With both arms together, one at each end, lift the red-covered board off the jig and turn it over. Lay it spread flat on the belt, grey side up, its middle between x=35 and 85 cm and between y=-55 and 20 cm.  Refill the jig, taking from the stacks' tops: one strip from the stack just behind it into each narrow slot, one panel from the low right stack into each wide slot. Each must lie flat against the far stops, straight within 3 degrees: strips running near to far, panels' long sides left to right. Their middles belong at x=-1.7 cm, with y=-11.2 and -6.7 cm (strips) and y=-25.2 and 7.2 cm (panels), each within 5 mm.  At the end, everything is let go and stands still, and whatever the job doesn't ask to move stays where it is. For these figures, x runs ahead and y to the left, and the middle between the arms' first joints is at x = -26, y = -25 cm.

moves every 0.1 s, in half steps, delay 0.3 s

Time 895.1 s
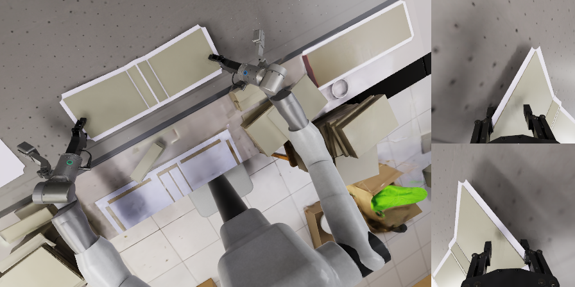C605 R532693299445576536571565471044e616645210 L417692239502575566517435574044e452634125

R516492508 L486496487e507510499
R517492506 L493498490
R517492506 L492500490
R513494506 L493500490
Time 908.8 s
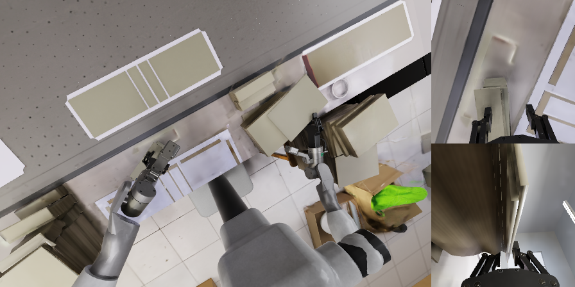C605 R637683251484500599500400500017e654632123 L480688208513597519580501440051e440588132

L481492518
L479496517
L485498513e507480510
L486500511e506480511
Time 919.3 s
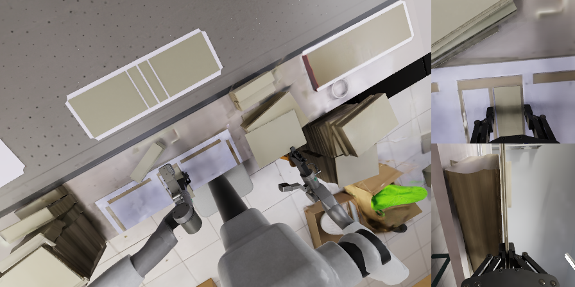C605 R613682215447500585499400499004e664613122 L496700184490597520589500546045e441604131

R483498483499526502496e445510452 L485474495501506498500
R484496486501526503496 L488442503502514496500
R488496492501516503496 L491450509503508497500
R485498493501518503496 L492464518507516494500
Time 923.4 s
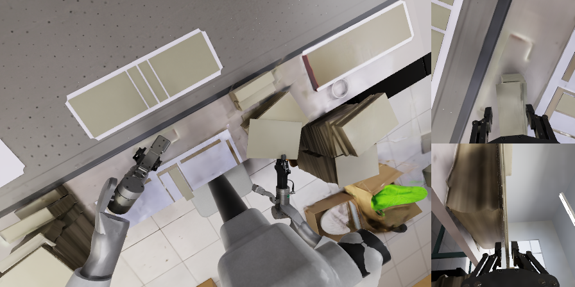C605 R605683207492500600501400500015e651620111 L474685212513597519581501441051e441585133

R525500498501460498500 L502510501e506492511
R525502498501460498500 L499506502
R515502500499478497500e519484520
R513502500499480497500e512488512
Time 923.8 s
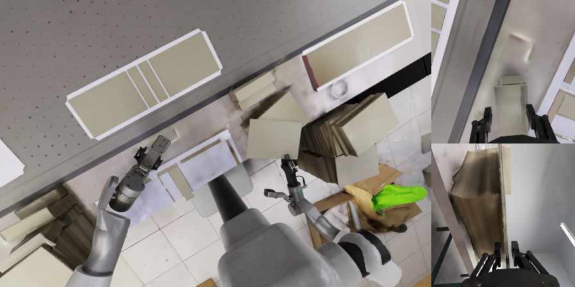C605 R608683207464499593501400500016e663614120 L474688212514597519581500441052e441586134

R514500498500476500500
R520502500502476496500
R513500500501476498500
R513500500500476500500
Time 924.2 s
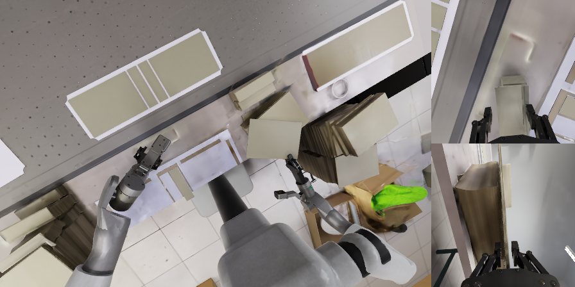C605 R611683207447500585501400500016e669610128 L474688212513597519581500441052e441585135

R513500500501476498500e509498519 Le504490506
R512502499501482498500e501500503 Le504488506
R510500502 L497498501
L499498502
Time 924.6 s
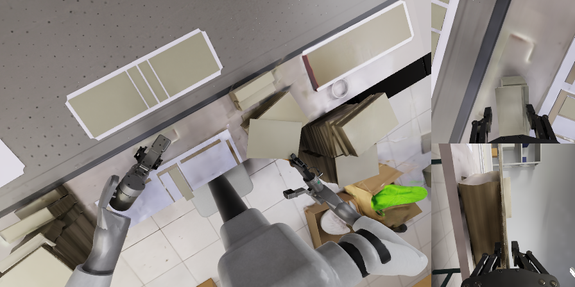C605 R614683207432500574501400500016e674608135 L474688212514597519581500441052e441585135

hold
hold
hold
hold
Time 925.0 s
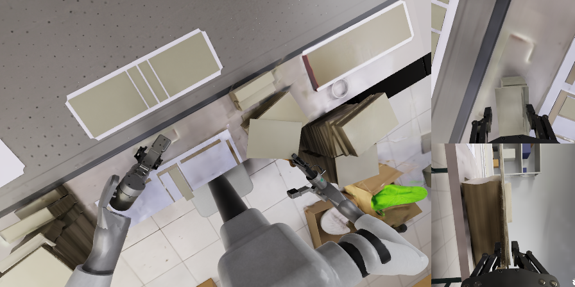C605 R615683207429500570500400500016e674608135 L474688212513597519580500441052e442584135

hold
hold
R500500500500500500484 L500500500500500500481
R500500500500500500484 L500500500500500500481
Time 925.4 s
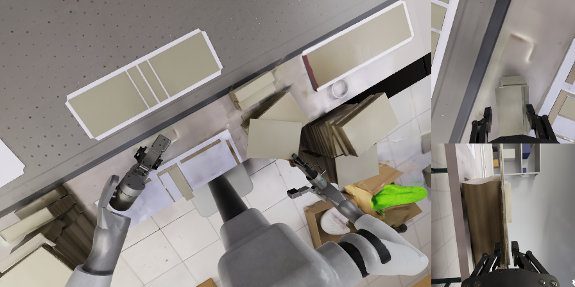C605 R615683207429500570500400500016e674608135 L474688212513597519581500441052e442584135

R500500500500500500493 L500500500500500500488
hold
hold
hold
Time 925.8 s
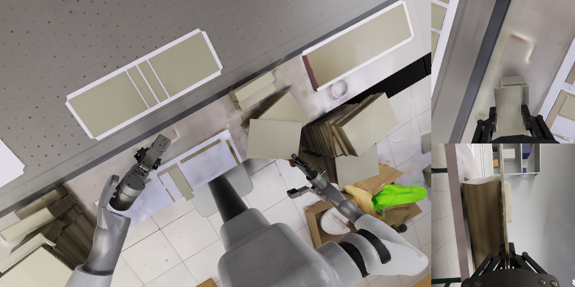C605 R615683207429500570500400500004e674608135 L474688212513597519581500441037e442584135

L500500500500500500506
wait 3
R484488497502496501496 L509480480500492496500
R469474495502492501496 L520458461499486493500
R469472496502492501496 L518456462501486494500
R463480494504492502496e494498484 L522470457500484491500
R456484491504490502496e490508480 L529480443498480490500
R456482495504492502496 L531484437498478490500
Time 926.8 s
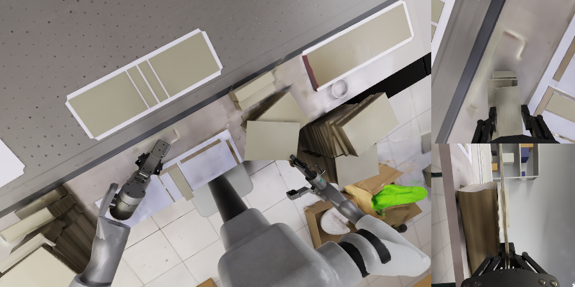C605 R611680206427499568501400499004e674607135 L476683207515597519584497446037e440583129

R452486493504490502496 L532492436496480489500
R450490490505488503496 L529502432493480490500
R448492489505486503496 L530506430493480490500
R468494494501492503496 L519504458496488494500e500496471
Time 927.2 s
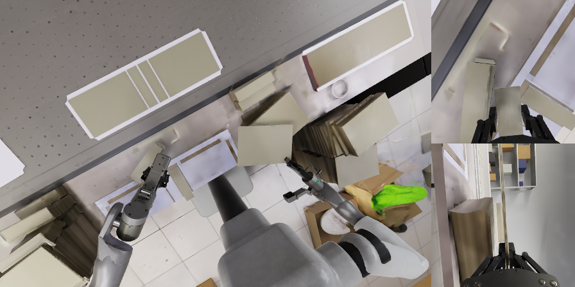C605 R602678204422498562501400497004e673607133 L482679196519596520591490460037e438585118

R467494491501492503496e494512493 L513522462492488494500e500498485
R454496485504488502496e494516495 L510538454490484493500
R450494490504490502496 L515546443487482490500
R442498482504486502496 L506546463490476498500
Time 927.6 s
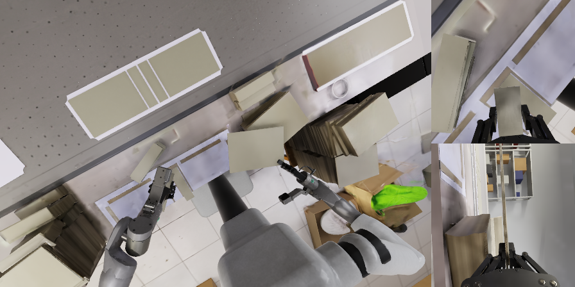C605 R594677202417496556502400496004e673609135 L487680185523596519595483472037e437586110

R435500474504482500496 L494546484493470506500
R453500483504488502496 L498530490496480505500
R456504482504488502496 L502520492497480507500
R444514474503484499496 L500518496498472510500
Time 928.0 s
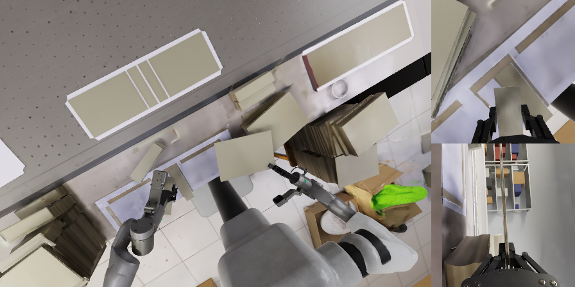C605 R583677198412495548503400494004e672613135 L488689178522596517597479490037e437588108

R457508482502490501496 L503514495498482508500e499518506
R461518484500490500496 L503512493498480508500e500520504
R453536478497484497496 L503512495500470509500
R467522487498488499496 L505510494499482506500
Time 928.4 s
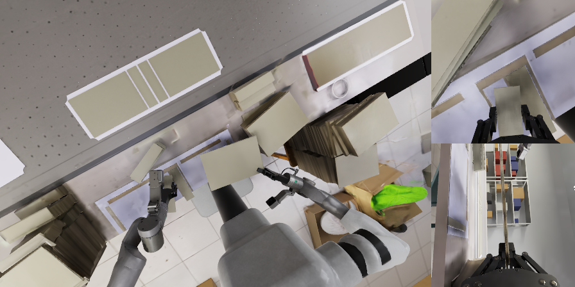C605 R573679194408494539503400492004e671618137 L487693178513597518599485508037e437590110

R473524492498492499496 L505506494499484506500
R472538489496490498496 L502506496500478509500
R472538489496492500496 L507506494500482509500
R484520497 L507504494500492504500
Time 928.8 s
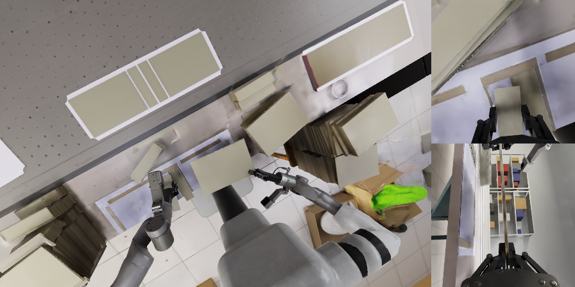C605 R566684190405496531502400494004e669624140 L486695177504598520597491524037e437593112

R488516497498496499496e496512514 L507504494499492502500e500520500
R489520495496494498496e497514516 L502504496500488504500e500522500
R489522495496496498496 L504504495501490503500
R491518496498496499496 L504502495499494502500
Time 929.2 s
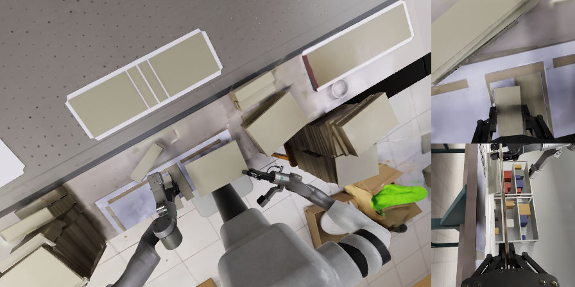C605 R561690188404497526502400496004e666629142 L486696177496598520594496535037e437594116

R493514497 L502502496499494502500
R494510499498498499496 L503502497501494503500
R493510497 L504502495501494503500
R493510497497498501496 L504502495499496502500
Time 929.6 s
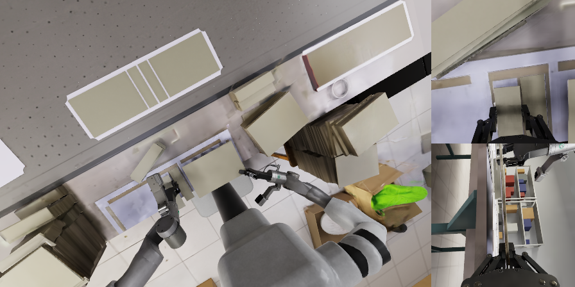C605 R560695187403499523500400498004e665632144 L486696176493598520591498542037e437597116

R493510497 L503500497499496502500
R496504498
hold
hold
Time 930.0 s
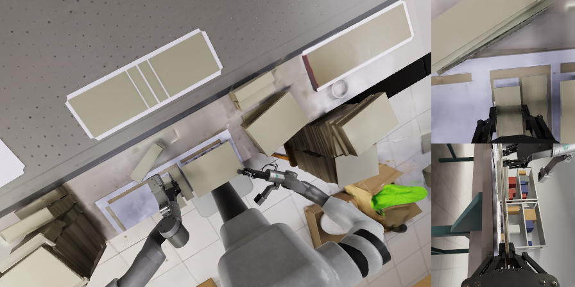C605 R558697187402500522500400500004e664634144 L487697176490597520589500546037e437597118

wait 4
R496504500 L497506505
R493506501 L496508509
R490506502 L494508513
R493506501 L497508512
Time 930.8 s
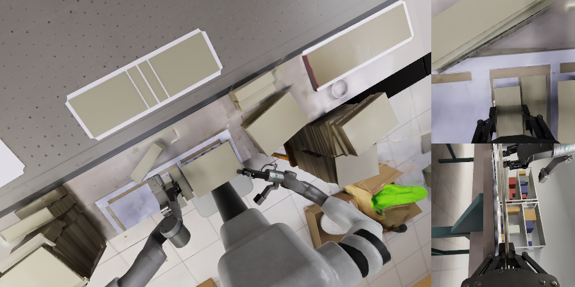C605 R558698187402500522500400500004e664634144 L487697176489597520589500546037e437598118

R496508500 L498510508
R498512499 L497510505
R499508502 L497508503
R499506502 L497508501
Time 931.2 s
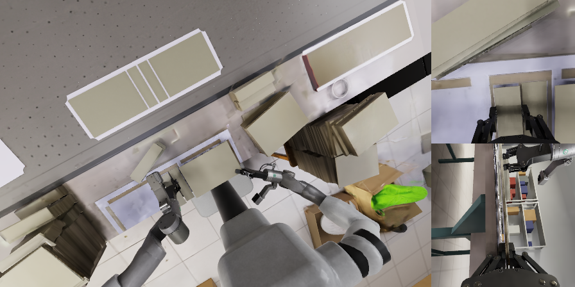C605 R557699187402500522500400500004e663636144 L486698178489597520589500546037e438598120

L499506502
hold
hold
hold
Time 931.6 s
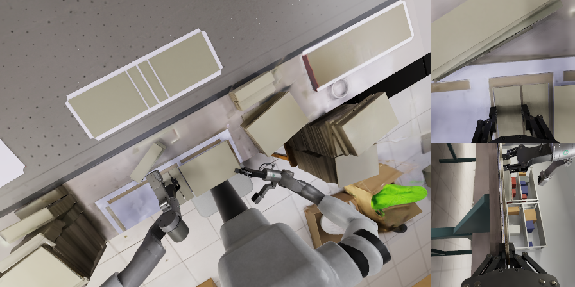C605 R556700187402500522500400500004e662637145 L486700178489597520589500546037e438599121

R500500500500502500514 L500500500500502500514
R500500500501502498513 L500502500500502500508
R502500490501500498510 L498502499
R507500481 L494504499
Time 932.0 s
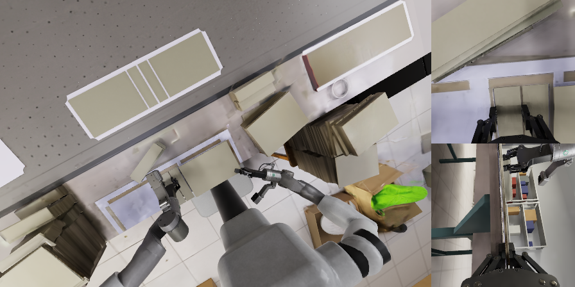C605 R556700187402500522500400500005e662637144 L486700178490597520589500546039e438599121

R511500472 L491504496
R512500464 L485504493
R511500463 L482502492
R510498465 L481502489
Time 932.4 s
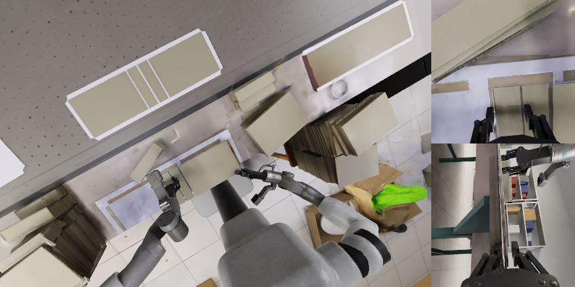C605 R557700185403500522500400499016e662636143 L486700178490597520589500545046e438599120

R507498479 L495480497498508499500
R503502493 L504460506499518497500e498492475
R501502498 L513466519501528494500e499496484
L519486522499534493500
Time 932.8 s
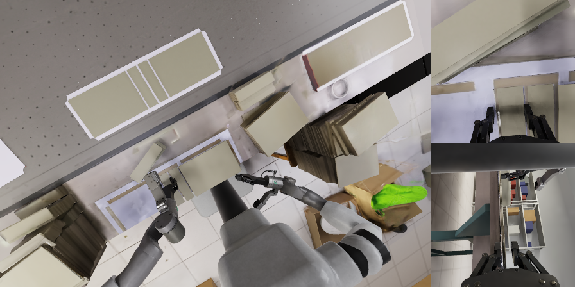C605 R559700178403500522500400499016e663633141 L484700177491598520590500544045e437598118

L522492524499538493500
L527486528499538493500
L531482528496538494500
L537478528496538494500
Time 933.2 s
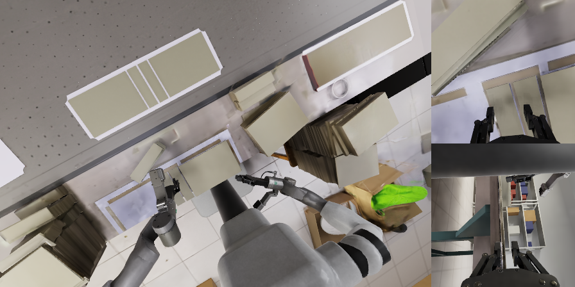C605 R559700178403500522500400499016e663633141 L487695180500598520597495524045e437597116

L544474529496538494500e507504543
L548472529496538494500e511506547
L560472528495536491500
L563472527498536490500
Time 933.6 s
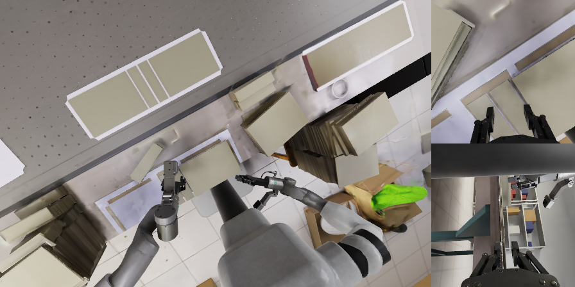C605 R559700178403500522500400499016e663633141 L495692185510598515599490496045e438595124

L537480520501522494500
L536484517501520494500
L553480518501530487500
L540486514502522492500
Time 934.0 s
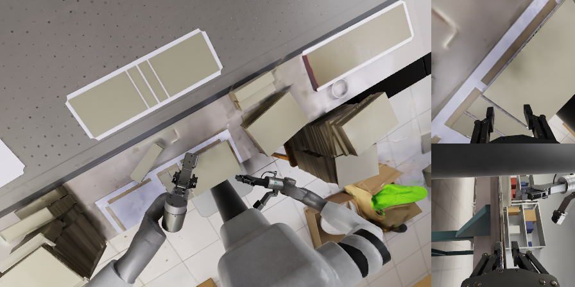C605 R559700178403500522500400499016e663633141 L507687190520598509594484472045e441595133

L539494511504520491500e510496522
L556494517508528484500e511500525
L562496518513532482500
L561504515515530483500
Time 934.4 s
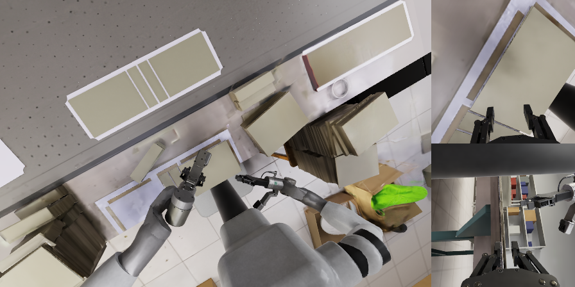C605 R559700178403500522500400499016e663633141 L515684193527596506587478456045e443596139

L566512511516528481500
L567514513519526482500e511514518
L567520512522524486500e513516519
L566524511524524487500
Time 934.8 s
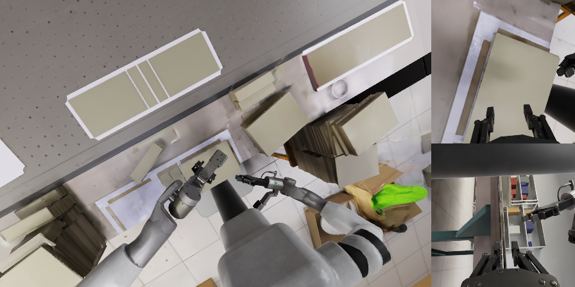C605 R559700178403500522500400499016e663633141 L528684197541591509572474435045e445599142

L544518501513514491500
L541520502513510495500
L555524510521512497500
L556526502518512495500
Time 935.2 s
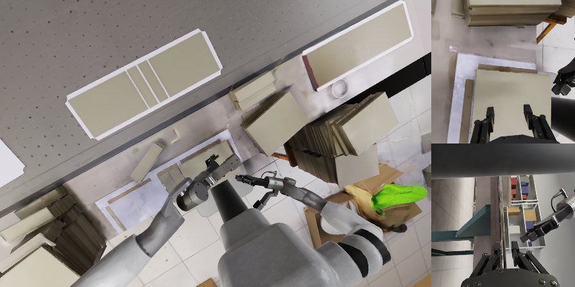C605 R559700178403500522500400499016e663633141 L541687200552584515557479420045e447604146

L546522501514508498500
L536518503513504501500
L532514502511504501500e515532507
L526512501507504499500e510528502
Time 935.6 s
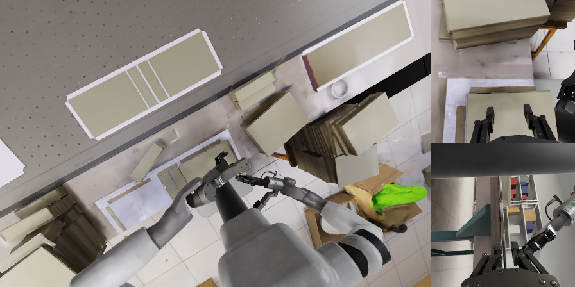C605 R559700178403500522500400499016e663633141 L551691202556580522550489414045e451609150

L520510500505502498500
L516506503506502501500
L513506501
L513506501504502500500
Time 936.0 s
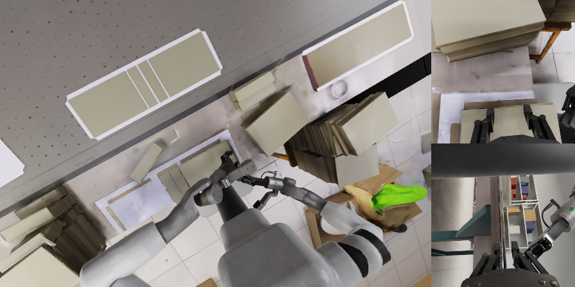C605 R559700178403500522500400499016e663633141 L557694203557578526548495412045e453614152

L510508502
L511508501504500500500
L508504502
L503502497
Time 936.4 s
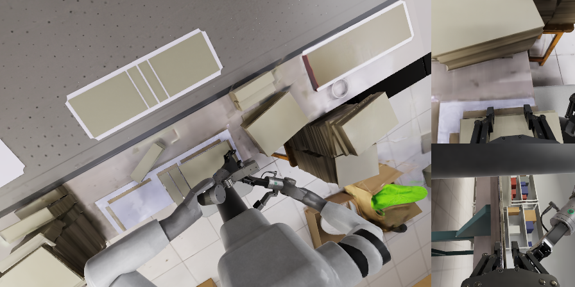C605 R559700178403500522500400499016e663633141 L560695204557577528547498412045e455615153

hold
hold
hold
L500508500501500503515
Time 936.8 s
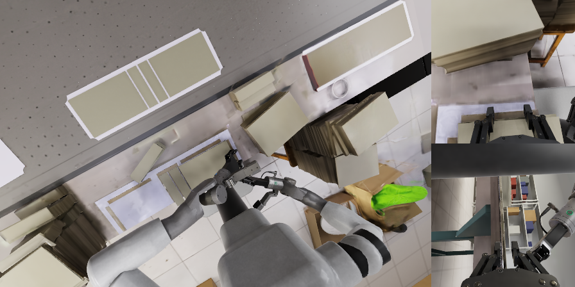C605 R559700178403500522500400499016e663633141 L561696204557576530547500412045e456616153

L499514502501502503515
L498516499500502500510
L497508501
L498508499
L497510501
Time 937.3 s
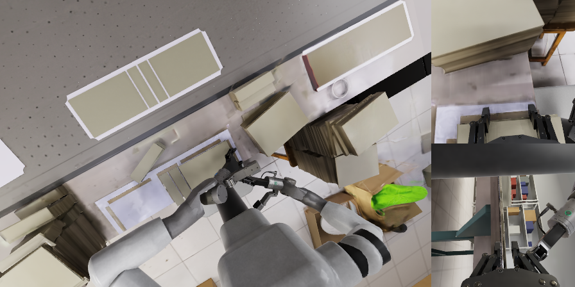C605 R559700178403500522500400499016e663633141 L562697204557577530546501411059e456617154

L498512499
L500510500
L500506500
L498504499
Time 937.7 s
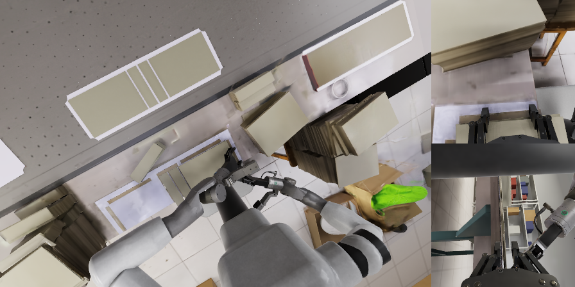C605 R559700178403500522500400499016e663633141 L561699204557576530546501411060e456617153

L498504499
L498504499
L498504499
L498504499
L498504499
L498504499
L498504499
L498504499
L498504499
L498504499
L498504499
L493504497
L487504494
L479504488
L474504486
L464504483
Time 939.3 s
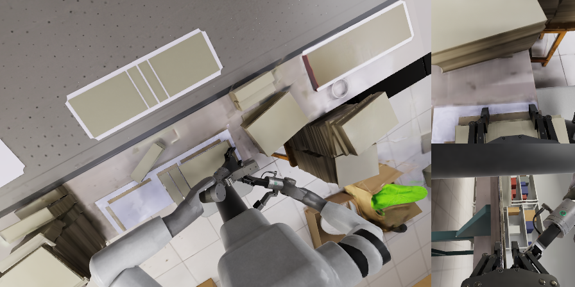C605 R559700178403500522500400499016e663633141 L561699204558576530546501411060e456617153

L456502480
L447504476
L444504474
L440504472
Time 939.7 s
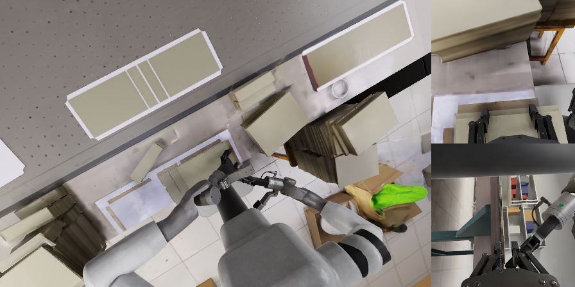C605 R559700178403500522500400499016e663633141 L557699201558576530546501411060e453616149

L440504472e469490444
L442504473e472492441
L445504472
L443504471
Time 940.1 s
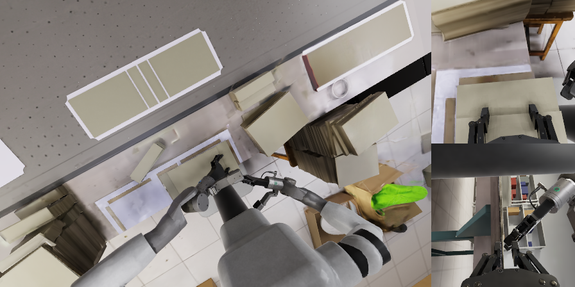C605 R559700178403500522500400499016e663633141 L546699196558576530545501411060e446612141

L443504471
L442504473
L442504473
L440504472
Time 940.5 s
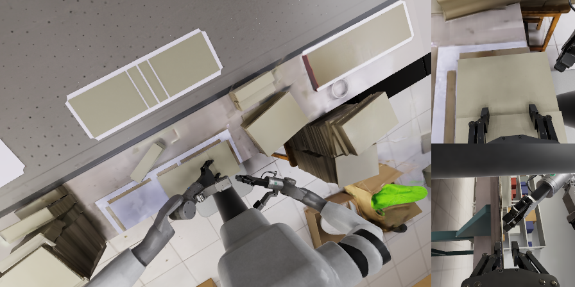C605 R559700178403500522500400499016e663633141 L536699190558576530545501411060e441609130

L442504473
L442504473e493490435
L442502473e495492434
L442504473
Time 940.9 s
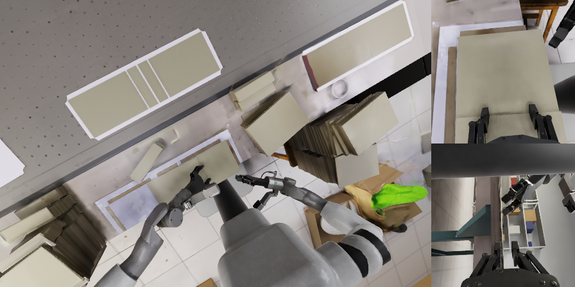C605 R559700178403500522500400499016e663633141 L525699185558576530545501411060e438605119

L443504476
L441502475
L439502474
L439504474
